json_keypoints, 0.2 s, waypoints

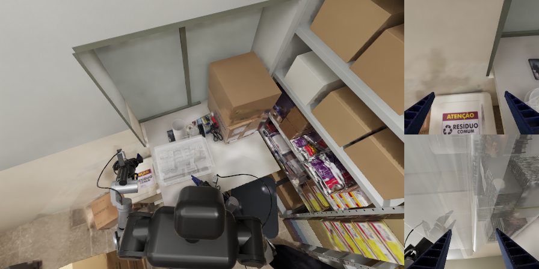R 293 35 116, 66 75 -5, -6 -2 -100, 66. L 389 431 212, 78 30 -55, 35 -94 -1, 103. Camera 45 -31 1277, 43 1 -90, 4 -100 0
{"right": {"points": [214.0, -54.4, 122.9, 296.2, 36.1, 159.1, 290.8, 34.5, 73.5]}, "left": {"points": [295.2, 395.9, 278.6, 410.1, 373.6, 211.5, 367.0, 489.2, 212.8]}}

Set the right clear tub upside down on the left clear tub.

{"right": {"points": [213.2, -55.3, 121.1, 295.5, 35.4, 156.4, 289.7, 33.3, 70.6]}, "left": {"points": [295.3, 395.7, 278.7, 410.2, 373.4, 211.5, 367.1, 489.0, 212.9]}}
